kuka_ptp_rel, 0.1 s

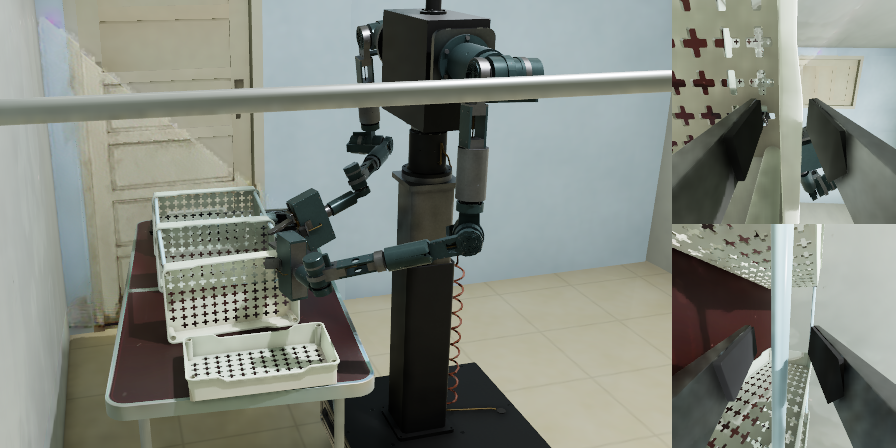R joints -98 83 35 -97 -68 46 -12, 452 -60 181, 92 20 -33, 34 1 94, 42. L joints -92 -86 113 -75 -101 58 16, 482 66 195, 18 -98 -5, 0 -5 100, 33. Torso joints 203. Base. Camera 840 1883 945, -26 -90 -34, -96 27 0

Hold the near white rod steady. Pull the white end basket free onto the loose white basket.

R: PTP_REL {A1 0.00, A2 0.00, A3 0.00, A4 0.06, A5 0.00, A6 -0.23, A7 0.58}
R: GRIP(25.5)
L: PTP_REL {A1 -0.78, A2 -0.03, A3 -0.02, A4 1.56, A5 -0.55, A6 1.89, A7 0.60}
L: GRIP(21.7)
